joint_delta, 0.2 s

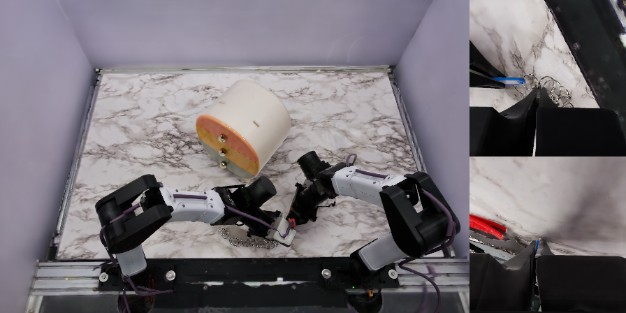R joints 27 87 37 -32 -24 53, 150 -119 15, -9 42 -90, -43 -83 -35, 4. L joints -65 100 49 0 35 44, 100 -79 35, -30 -71 -64, -88 47 -11, 3. Camera -164 38 965, 49 0 -87, -1 -100 0

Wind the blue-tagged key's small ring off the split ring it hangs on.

R499502502500483501496 L503500501487487502497
